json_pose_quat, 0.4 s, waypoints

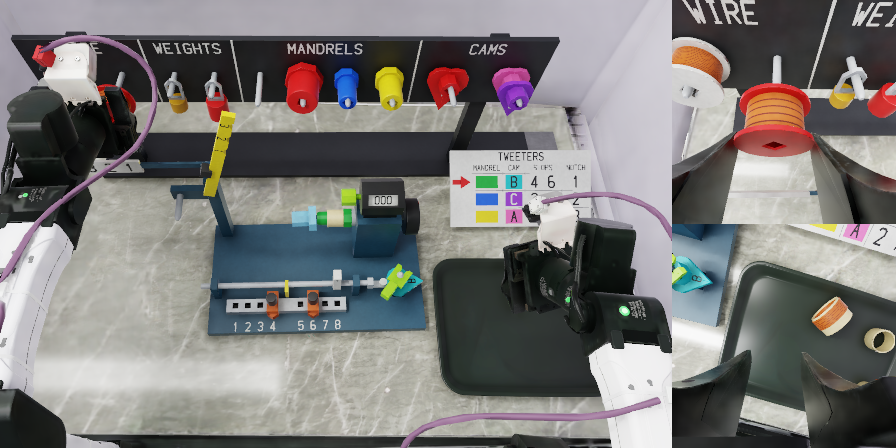R 268 -305 191, 62 17 -76, 27 -96 1, 47. L 493 320 305, 95 1 -31, 0 -100 -1, 66. Camera -24 5 951, 46 -3 -89, -2 -100 3
{"right": {"position": [0.268, -0.305, 0.191], "rotation": [0.045, -0.930, -0.130, -0.340], "gripper": 0.047}, "left": {"position": [0.493, 0.320, 0.305], "rotation": [0.004, -0.810, 0.000, -0.587], "gripper": 0.066}}

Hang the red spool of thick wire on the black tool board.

{"right": {"position": [0.267, -0.304, 0.191], "rotation": [0.044, -0.931, -0.132, -0.338], "gripper": 0.046}, "left": {"position": [0.500, 0.321, 0.305], "rotation": [0.005, -0.811, -0.004, -0.586], "gripper": 0.025}}
